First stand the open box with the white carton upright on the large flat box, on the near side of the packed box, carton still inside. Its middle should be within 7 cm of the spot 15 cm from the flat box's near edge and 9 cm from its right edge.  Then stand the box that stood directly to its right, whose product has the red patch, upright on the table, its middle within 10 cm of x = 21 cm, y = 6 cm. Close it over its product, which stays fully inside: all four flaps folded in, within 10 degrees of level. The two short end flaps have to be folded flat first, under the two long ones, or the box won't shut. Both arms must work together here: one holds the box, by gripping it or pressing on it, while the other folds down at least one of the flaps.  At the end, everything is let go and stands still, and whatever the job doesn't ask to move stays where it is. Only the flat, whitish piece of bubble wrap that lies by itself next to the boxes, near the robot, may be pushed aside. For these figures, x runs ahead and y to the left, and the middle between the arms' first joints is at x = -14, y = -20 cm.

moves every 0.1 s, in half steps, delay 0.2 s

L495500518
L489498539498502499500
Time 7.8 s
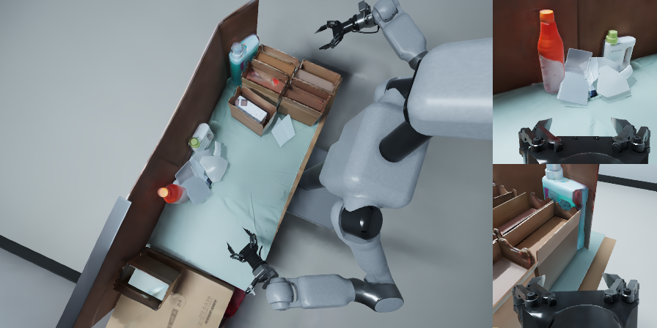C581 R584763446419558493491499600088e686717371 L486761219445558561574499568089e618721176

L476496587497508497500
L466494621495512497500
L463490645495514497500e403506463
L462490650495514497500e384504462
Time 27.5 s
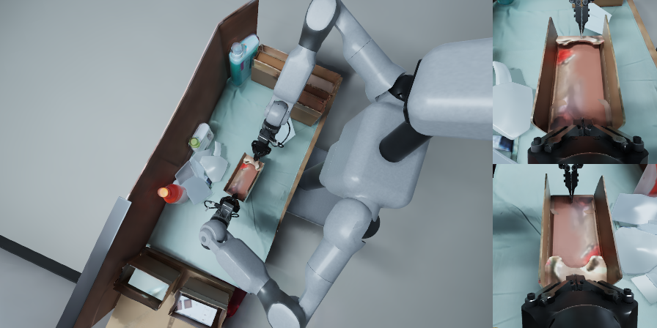C581 R509782295473581448412501548000e561661397 L491782264528582551588499453000e534691167

R501472483 L500466515
R505432469 L496428528
R519406446 L477404553
R536410439 L459404563
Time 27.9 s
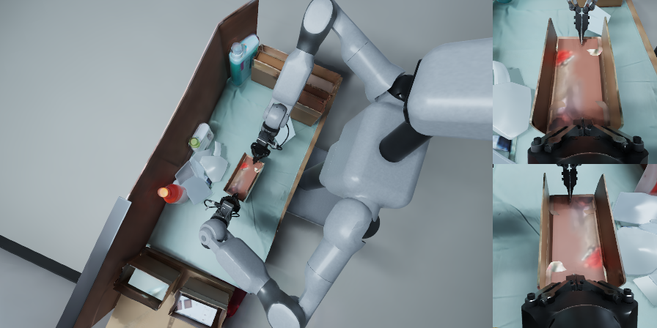C581 R509774290472581449413501549000e560660396 L491775267529582550588497453000e532692169

R564454443 L440444562
R577490451 L420482552
R559508474 L446500527
R528502487 L480498510
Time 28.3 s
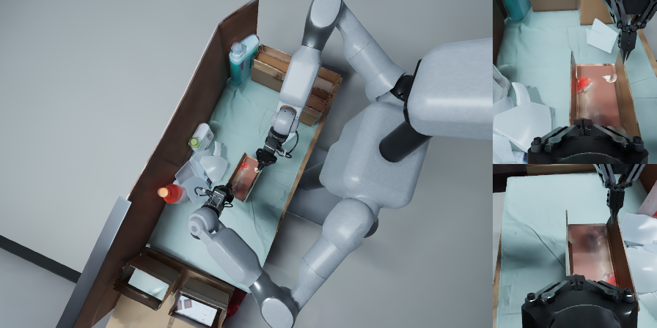C581 R517766281471581449413500549000e560655394 L481766277529582550588499452000e527695173

L496496499
L498496499
L498496499
hold
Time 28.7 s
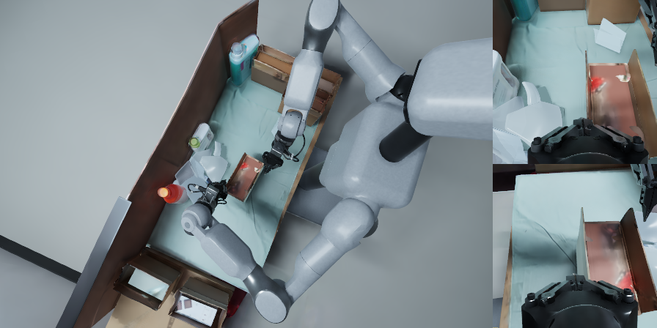C581 R521766279473581449412501548000e559657394 L479766278528582550588499453000e524697177

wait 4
R502512499 L502522499
R504524499 L504546499
R499532502 L529542485
R491530505 L553522475
R469520516 L558518470
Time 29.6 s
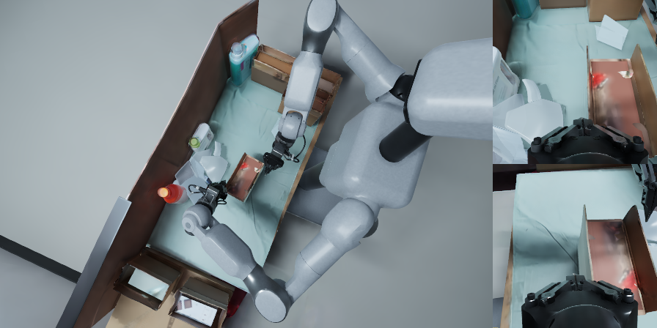C581 R521770279473581449412501548000e558658393 L480772277528582551588499453000e525697175

R452512527 L557528474
R439516533 L546538480
R441526533 L537546484
R456538526 L523542493
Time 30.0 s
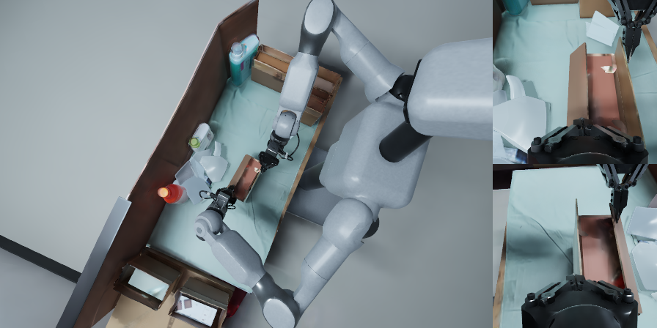C581 R514773283473581448412501547000e557660393 L489776272527582551588500453000e531694170

R469544520 L515536495
R483542512 L506520500
R492536507 L504512501
R500500508 L501488496
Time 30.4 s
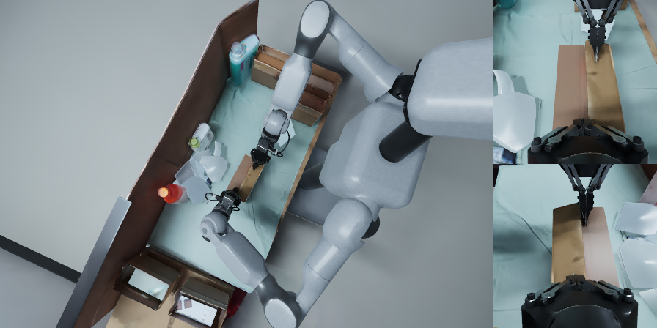C581 R507781287472581449412501548000e557663393 L492782271528582551588499453000e532694169

R507472515 L499468490
R517450535502500499514 L485448471498500501514
R525442547500498500514 L472440456501500502514
R534444565500500500532e576458556 L460442439501500502533
